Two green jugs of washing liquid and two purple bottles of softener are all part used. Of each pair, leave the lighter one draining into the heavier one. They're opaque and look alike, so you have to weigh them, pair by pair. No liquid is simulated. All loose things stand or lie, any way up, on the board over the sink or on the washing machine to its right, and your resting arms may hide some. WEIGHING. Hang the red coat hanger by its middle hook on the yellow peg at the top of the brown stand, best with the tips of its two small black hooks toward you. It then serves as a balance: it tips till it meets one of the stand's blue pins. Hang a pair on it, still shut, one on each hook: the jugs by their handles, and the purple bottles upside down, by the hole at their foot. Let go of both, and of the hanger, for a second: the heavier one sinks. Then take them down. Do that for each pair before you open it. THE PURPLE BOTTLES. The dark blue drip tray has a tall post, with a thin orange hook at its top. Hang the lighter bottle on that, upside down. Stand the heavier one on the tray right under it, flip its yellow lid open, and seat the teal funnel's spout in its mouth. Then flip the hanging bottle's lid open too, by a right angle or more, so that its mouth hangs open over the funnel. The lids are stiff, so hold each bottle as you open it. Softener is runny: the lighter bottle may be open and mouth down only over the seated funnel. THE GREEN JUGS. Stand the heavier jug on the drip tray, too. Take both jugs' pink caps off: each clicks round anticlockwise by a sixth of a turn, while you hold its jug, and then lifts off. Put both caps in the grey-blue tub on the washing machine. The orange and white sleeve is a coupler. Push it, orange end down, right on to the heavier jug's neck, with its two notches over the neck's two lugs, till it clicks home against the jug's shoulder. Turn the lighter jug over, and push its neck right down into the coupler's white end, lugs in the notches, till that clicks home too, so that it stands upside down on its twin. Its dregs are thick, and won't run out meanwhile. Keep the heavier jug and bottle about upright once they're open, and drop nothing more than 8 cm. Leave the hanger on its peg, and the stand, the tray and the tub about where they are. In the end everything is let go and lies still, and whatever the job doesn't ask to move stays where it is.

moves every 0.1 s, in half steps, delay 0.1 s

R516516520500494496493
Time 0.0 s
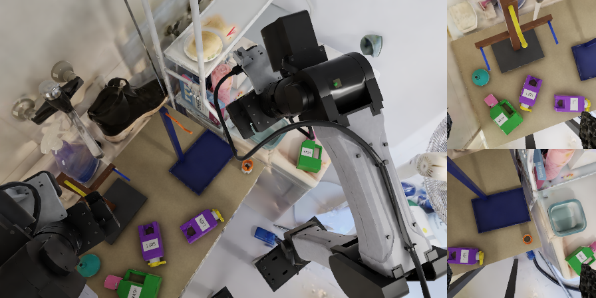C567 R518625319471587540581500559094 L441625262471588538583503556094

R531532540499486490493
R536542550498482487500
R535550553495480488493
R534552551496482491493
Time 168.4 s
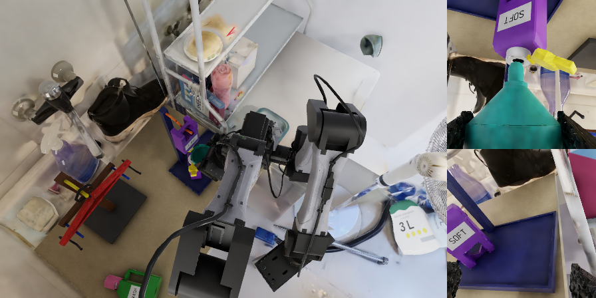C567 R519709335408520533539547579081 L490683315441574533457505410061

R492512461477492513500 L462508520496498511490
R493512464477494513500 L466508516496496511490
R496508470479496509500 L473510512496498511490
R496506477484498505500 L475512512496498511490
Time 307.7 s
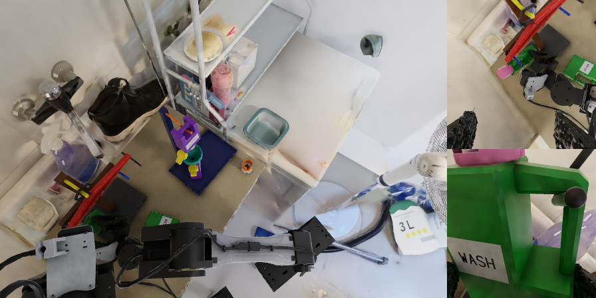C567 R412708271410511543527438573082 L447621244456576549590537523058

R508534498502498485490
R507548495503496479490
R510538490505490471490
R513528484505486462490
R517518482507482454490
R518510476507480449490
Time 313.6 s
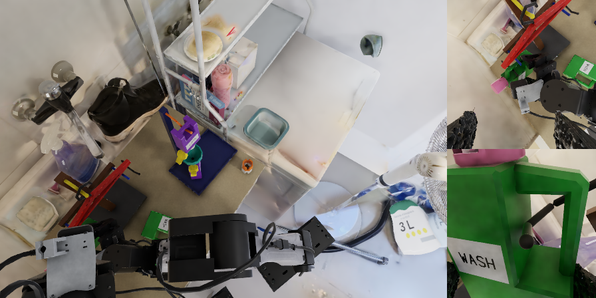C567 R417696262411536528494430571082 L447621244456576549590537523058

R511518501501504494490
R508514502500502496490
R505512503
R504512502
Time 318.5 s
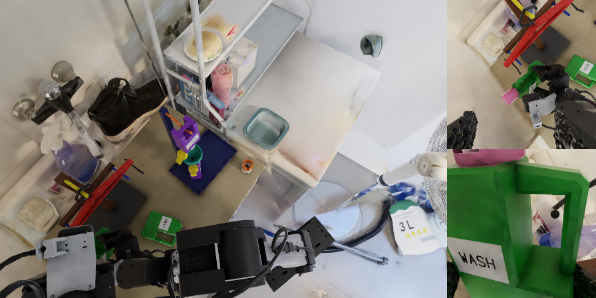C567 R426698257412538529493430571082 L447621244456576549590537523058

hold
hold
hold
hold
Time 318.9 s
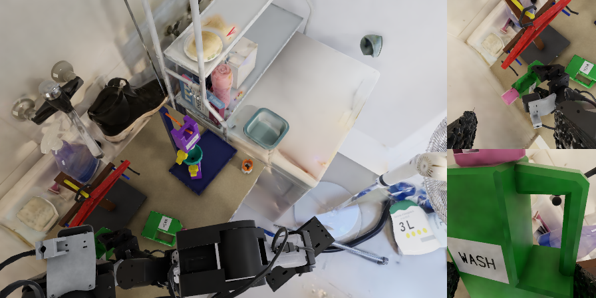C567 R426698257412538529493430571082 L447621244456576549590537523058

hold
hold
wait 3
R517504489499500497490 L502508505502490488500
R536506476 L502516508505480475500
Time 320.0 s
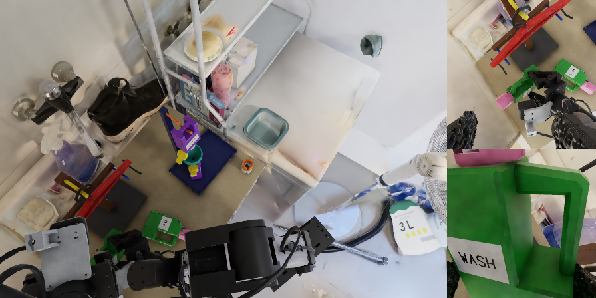C567 R434699257414542529489430570082 L447623247463580548592524532058

R547512556502516492490 L501516494500472479500
R550518558502516488490 L502518496499472477500
R564522567503518486490 L504518500499470472500
R548516554501514489490 L503516499498476478500
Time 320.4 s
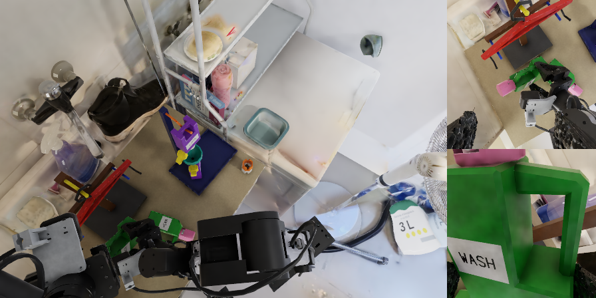C567 R443699267419546536491430571082 L447625248467583545589512543058

R547516551501514489490 L503516499498474478500
R550518555502514488490 L504518497498472478500
R562522566502518485490 L506518501497470476500
R548520549501514487490 L504514497497476480500
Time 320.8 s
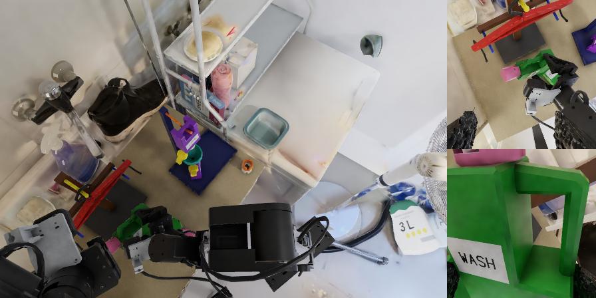C567 R450700277424548543495430571082 L447627250472586542585502552058

R550520546501512487490 L503516499497474480505
R556518547501514487490 L504518500496472477505
R566516555500516484490 L505518503498470474500
R575506559499518486490 L506522506499466470500
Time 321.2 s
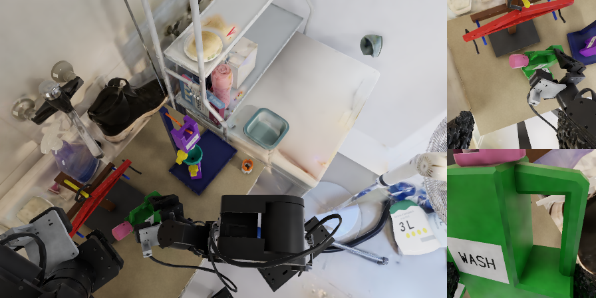C567 R457700285429551549499430571082 L448629251476589540579494561063

R577498551500516488490 L507524508498462467500
R563500535500510488490 L510520508498468471500
R557488513499504493490 L512522511497466469500
R555474496499500497490 L513526514499462465500
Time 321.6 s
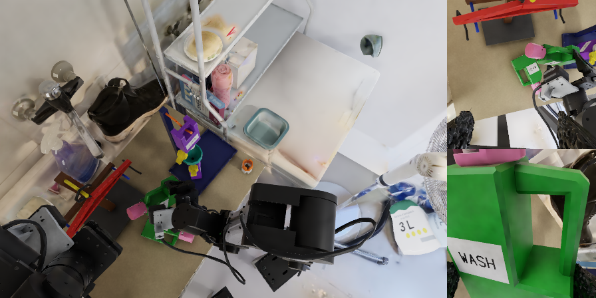C567 R467696293434551555504429571082 L448631253483591537568484572063

R555468478501494498490 L516530520498458458500
R551470469501492498490 L519532524497456455500
R549486465503490495490 L522534526497454452505
R553500463503492490490 L522532526497454455505
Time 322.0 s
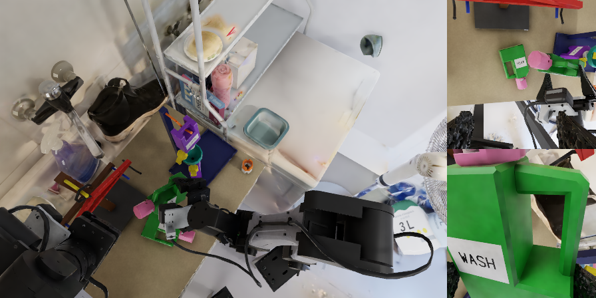C567 R474685291429544555509428569082 L449636258493594534549473583065

R545500477504496493490 L523530524497454455500
R537494495505504496490 L523530524497454455500
R527490513506510497490 L523532524496454454500
R522488519507512499490 L524532522497456452500
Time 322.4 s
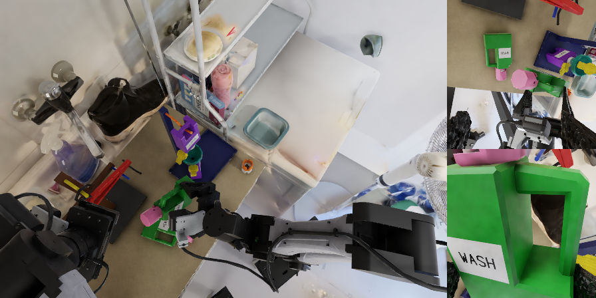C567 R478681287426541553509427568082 L450638261502594535528466590067

R520490522507512499490 L522532521497456452500
R518488521507512499490 L522532519495456451500
R517488523505512498490 L521532516495456451500
R514490519505512498490 L520530513495454451500
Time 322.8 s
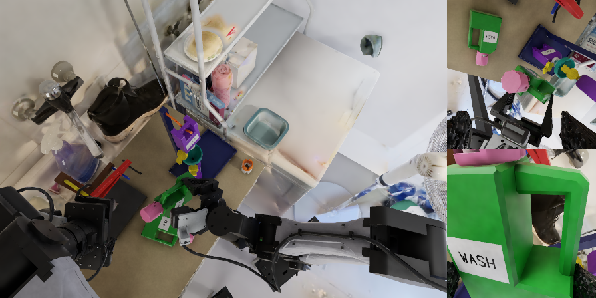C567 R479676289426536556514426566082 L452641265512592537503462592067

R513490518504512500490 L519528511494456449500
R508488518504510500490 L515526510494456449500
R508486518504510500490 L513526509492456448500
R508486518504510500490 L515526506491458447500
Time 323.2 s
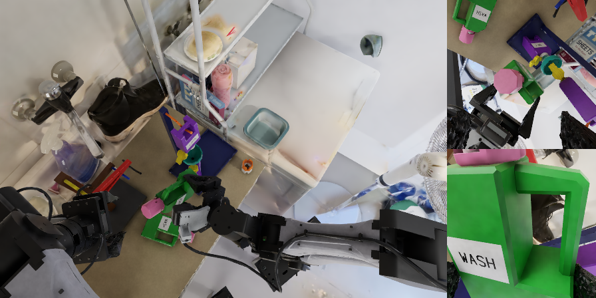C567 R480674291426533559518426564082 L453643268524588541475464590067

R505486516504510500490 L518524505489460446500
R505486516504510502490 L519526503488460443500
R503484515504510502490 L524526502483462440500
R503482515504510502490 L528526499482464438500
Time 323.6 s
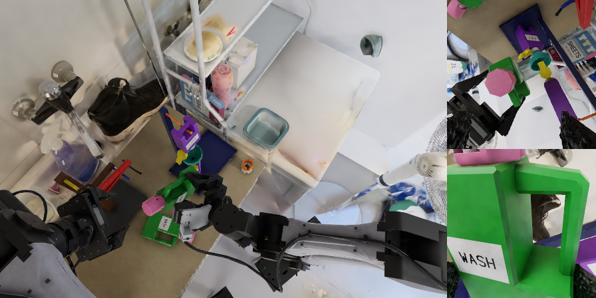C567 R481672291427532560520425563082 L453644271533583546453472584067

R501484514504508502490 L525524500480466437500
R499488513502508501490 L523524499479466438500
R499490513503508499490 L530524500482474449500
R499490511503506499490 L537520500486484463500
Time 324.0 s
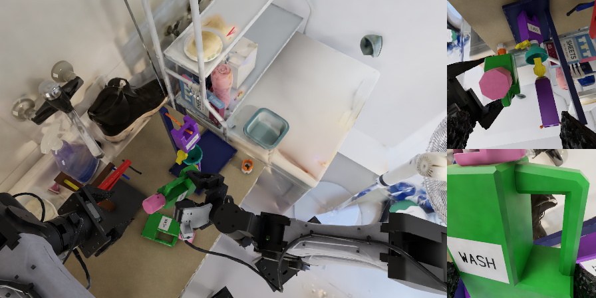C567 R481671292427531561521425563082 L453647273542578547439486578067

R499490511503506499490 L539520499489490474500
R499490511502506501490 L537520500491494479500
R497490510502506501490 L535518503494496485500
R496492507 L532514504497498489500
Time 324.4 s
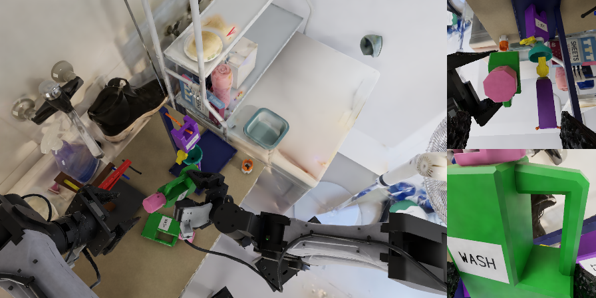C567 R481670293428530562522425562082 L455650274547575547434495575067

R497496505 L529510502499498490500
R499504502 L526504498498498492500
R500506500 L523502496498498492500
R500504500 L522500494497498494500
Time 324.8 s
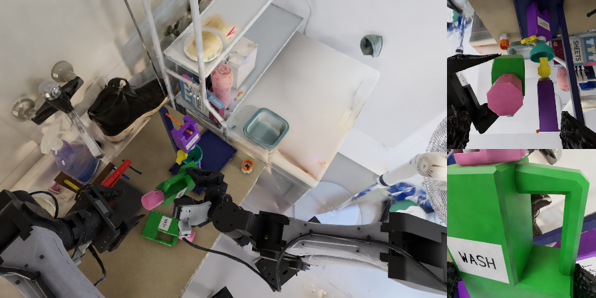C567 R481670293429530564523424561082 L456651275548574547434496575067

L523500492497498494500
L523502492497498494500
L521502491498500492500
L517500494497500494500
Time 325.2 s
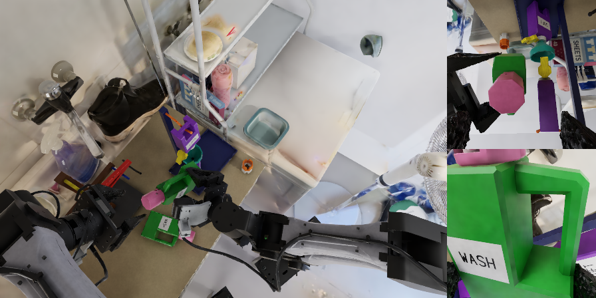C567 R481670293429530564523424561082 L457651275548574547433496574067

L512500495
L510500494
L507500495
L505500496
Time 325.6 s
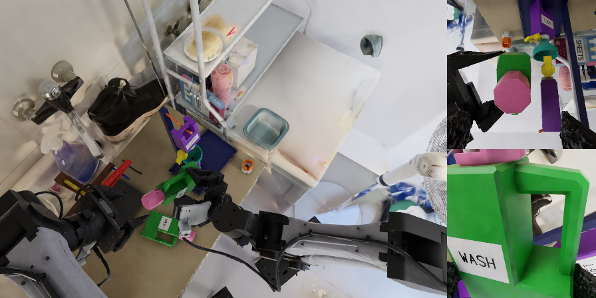C567 R481670293429530564523424561082 L458651275549574547433497574067

L505500496
L505500496
L505500496
L502500496
hold
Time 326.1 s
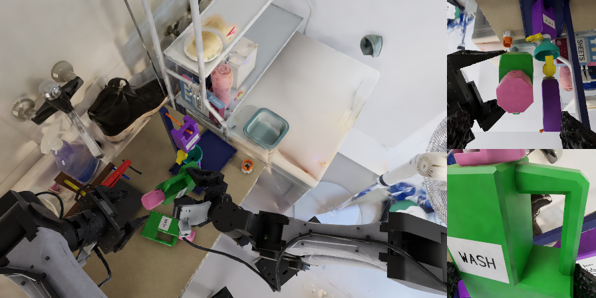C567 R481670293429530564523424561082 L459651274550573546433498574067

hold
hold
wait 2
L505512512503498499500
L512522525
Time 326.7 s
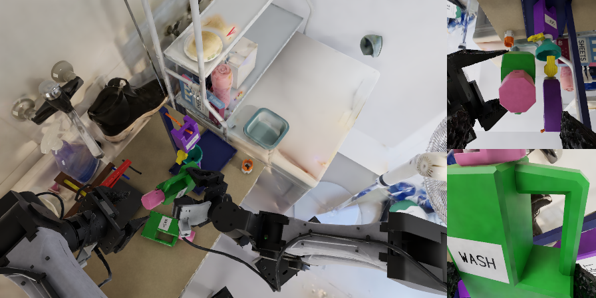C567 R481670293429530564523424561082 L459651274550573546433499574067

L509520525
L503518531506498506500
L497516530508496507500
L501518528508496507500
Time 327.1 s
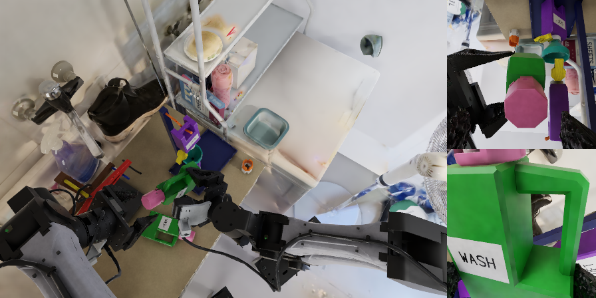C567 R481670293429530564523424561082 L463655275553573544433503574067

L498516529508498507500
L493512526510498508500
L494510524508498507500
L496512520508498507500
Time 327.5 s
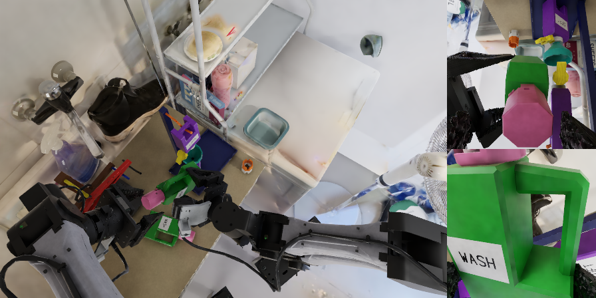C567 R481670293429530564523424561082 L465657277553572545433503574067

L499510522508500507500
L497510521508500507500
L494506519508500507500
L490502518508500507500
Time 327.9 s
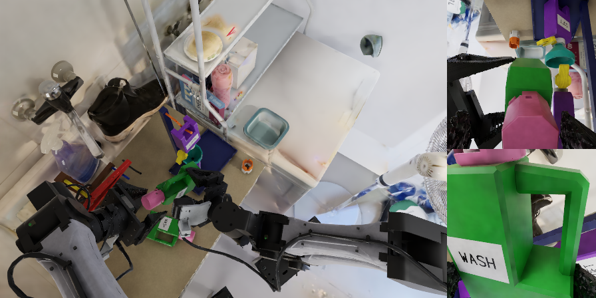C567 R481670293429530563523424561082 L467659278553572544433504574067

L489500517508500507500
L490500515508500507500
L490500515508500507460
L490500515508500507460
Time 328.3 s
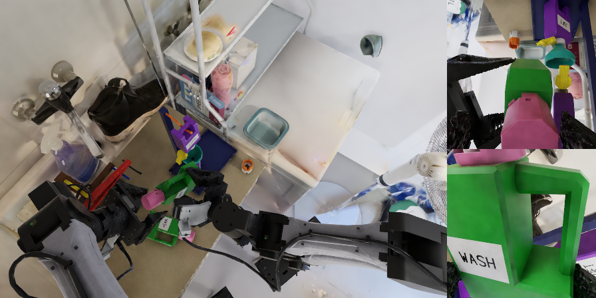C567 R481670293429530563523424561082 L466659278553572545433503574049

L491500513506500506460
L499500506503500504468
L497500505501500503468
L498500504502500501468
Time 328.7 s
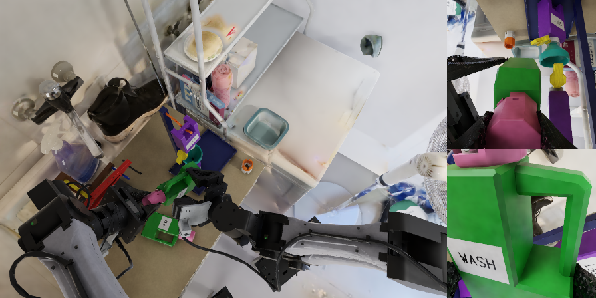C567 R481670293429530563523425562082 L466659279551572546433500574032

hold
hold
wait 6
R500500500500500500514
R500500500500500500512
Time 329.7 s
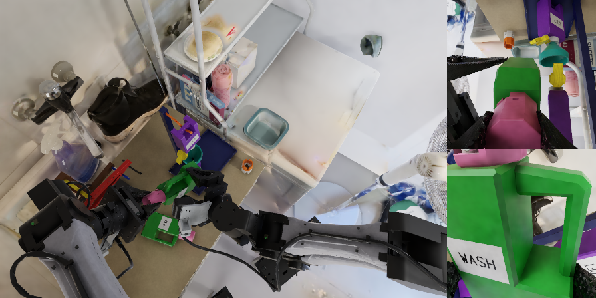C567 R481670293429530563523425562082 L466659280551572546433500574032

R511514506498506495512
R524534511495512484500
R541528488493510484500 L504498497
R555518462491504488500 L505498496
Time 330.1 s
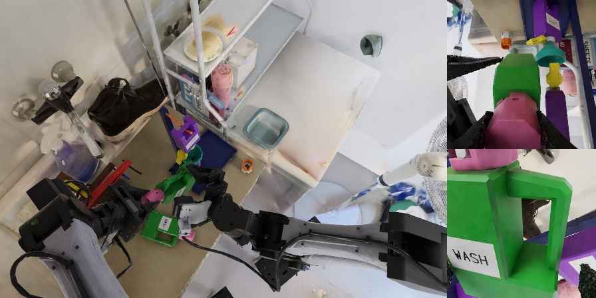C567 R482670294430530565525425561093 L465659280550573547433498574032

R553514458490500490500 L504498497
R553530458480498487500 L504498497
R553558461471498477500 L504498497
R550564468461500476500 L504498497
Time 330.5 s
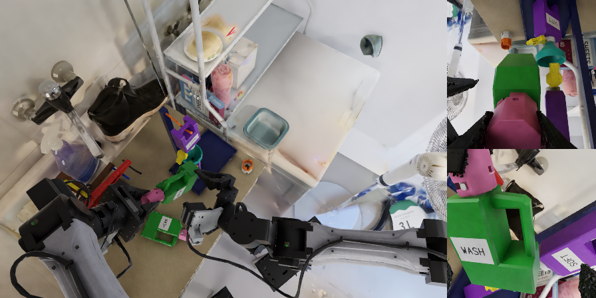C567 R486664286425528561529431567093 L465659280550573547433498574032

R547550480452506483500 L504498497
R544544495447512484496 L504498497
R545548497444514485500
R548554499443516482495
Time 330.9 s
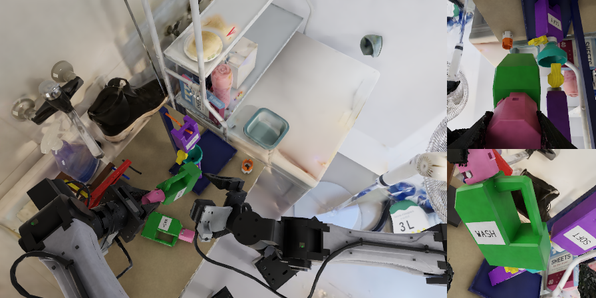C567 R491663286428537558536448577090 L465659280551573546433499574032

R548552499444518485500
R547550501444520485500
R548546504446522486500
R547548505449524485495
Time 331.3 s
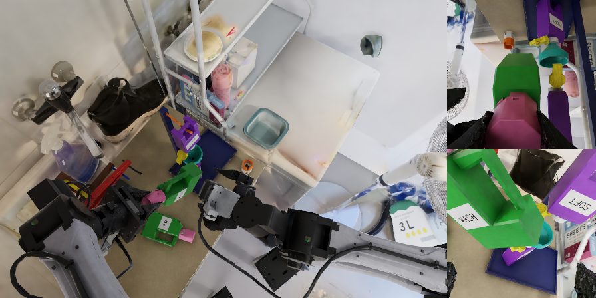C567 R496663290435549558547467581088 L465659280551573546433500574032

R546552507448524483495
R545556506448526483495
R544554504449526485500
R534548492459516487500
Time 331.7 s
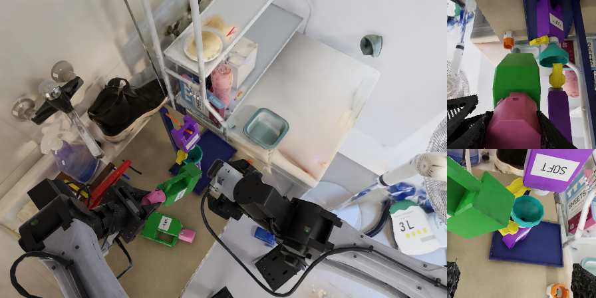C567 R501666296445560558561482577081 L465659280551573546433500574032

R532546488461514488500
R530544487461512488500
R532542492461514488500
R527538485468508487500
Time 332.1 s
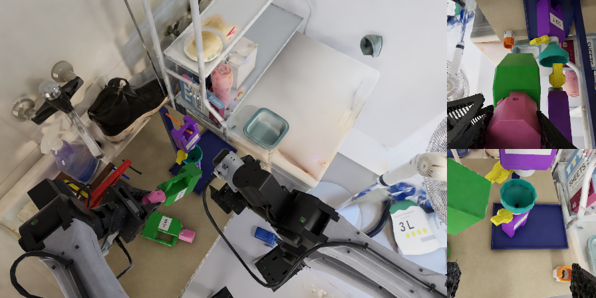C567 R504668298450567555568491573081 L466659280551572546433500574032

R524536481470506488500
R524536481472508489500
R527536485469510490500
R528536486467512489500
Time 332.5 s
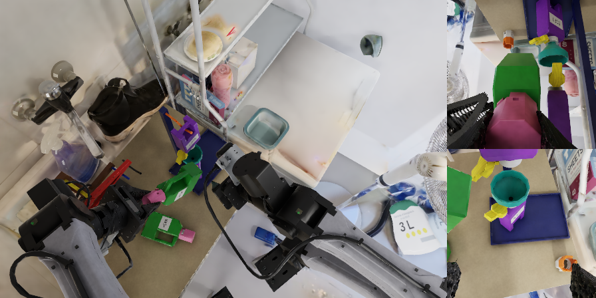C567 R505669300453571553572496569081 L465659280551572546433500574032

R526534482472508489500
R520530477476502489500
R517530473481498489500
R517528473482498490500
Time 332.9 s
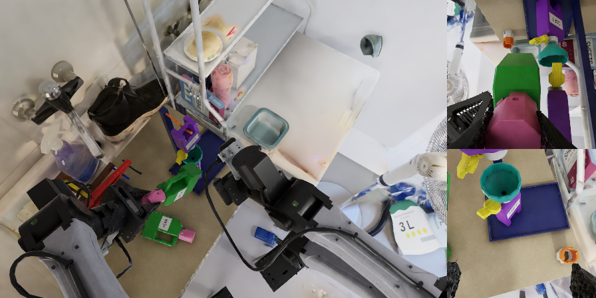C567 R507671301457575550576500565081 L465659280551572546433500574032

R516526475483498489500
R516526475483498489500
R517524477485498490500
R515518481489498491500
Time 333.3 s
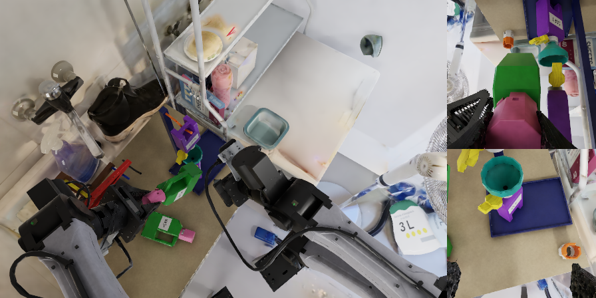C567 R507672300457577548576502565081 L465659280551572546433500574032

R512514486492498493500
R507510492496498495500
R502504496
hold
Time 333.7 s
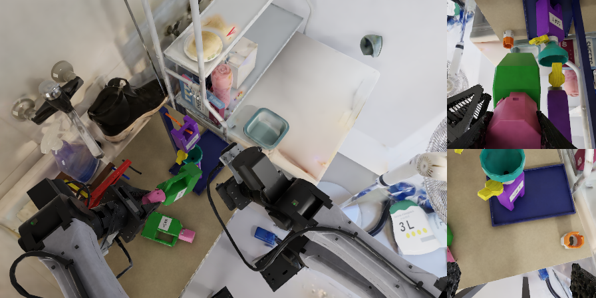C567 R509674298459580544576502565081 L465659280551572546433500574032

hold
R505506503488510500494
R512514507474520502494
R516518509462528502494
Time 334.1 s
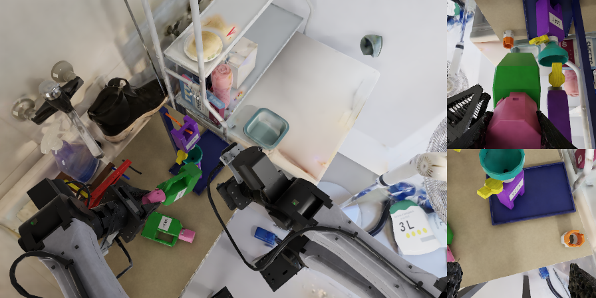C567 R509674298460581543577504564077 L465659280551572546433500574032

R516522504457532504500
R512520495454532504500
R511522488453532506500
R511516488453532506500
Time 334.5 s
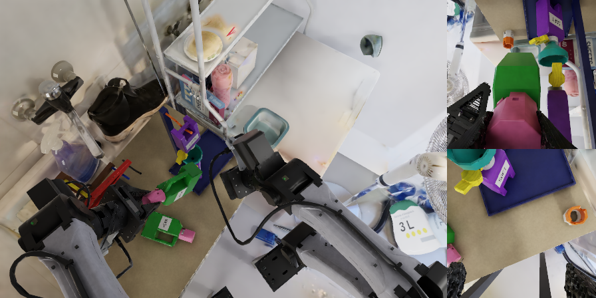C567 R512677301467589531586515548074 L465659280551572546433500574032

R512518486452532503500
R509518487451532502494
R509516487451532502494
R512514486450534504495
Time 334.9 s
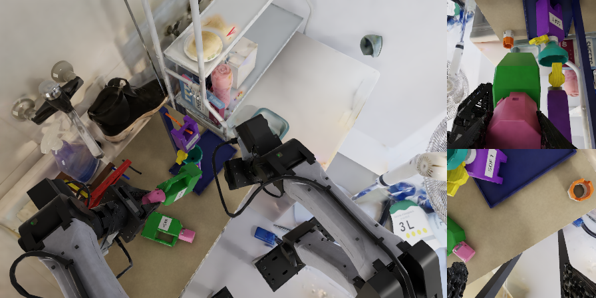C567 R514679302470594517592525529070 L465659280551572546433500574032

R514512487450534504500
R516512484447534505500 L498502499502504505490
R514512483447532505500 L496502500504508509490
R516512484447532505500 L506508501509520516490
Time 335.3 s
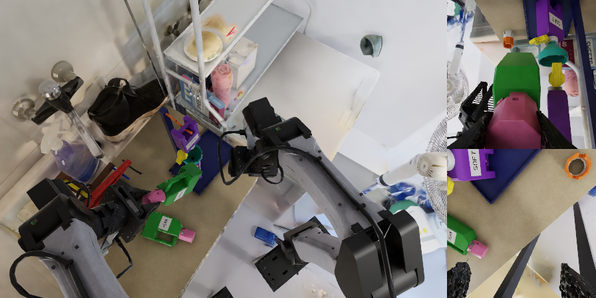C567 R516681305469595500595531503067 L465659280551572546433499575032

R515510485447532505500 L518512501513532523490
R517508486446534507500 L529516502515542527490
R517508486446534507500 L532520500518548530490
R517506482445534509500 L530524499518548533490
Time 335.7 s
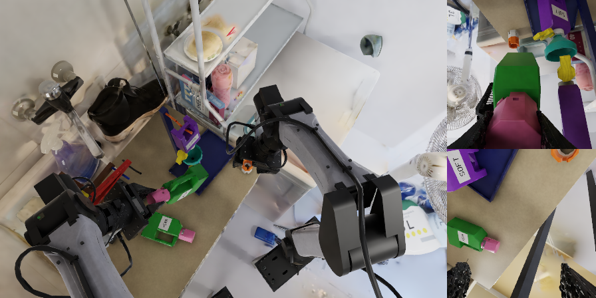C567 R520683308465593486592532480067 L469659281553573543447489584032

R515506481444534510500 L528528495518548533490
R513504477444534510500 L528530495519550536490
R512502475441534511500 L526528494521550537490
R507500472441534511500 L523526496524550536490
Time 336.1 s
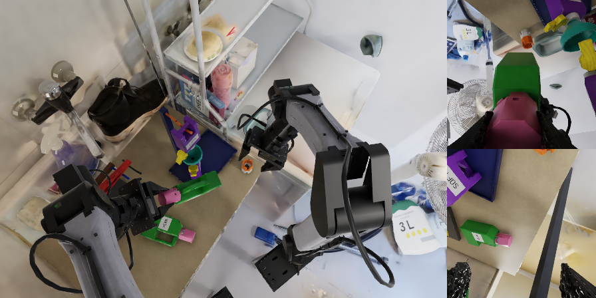C567 R523684311457587475586530458067 L475662282555576536470478593032

R506498469439534512500 L521524495524550536490
R501494464439532512500 L518522496525550537490
R500492463436532513500 L518522496525552537490
R496488461434532512500 L518522496526552535490
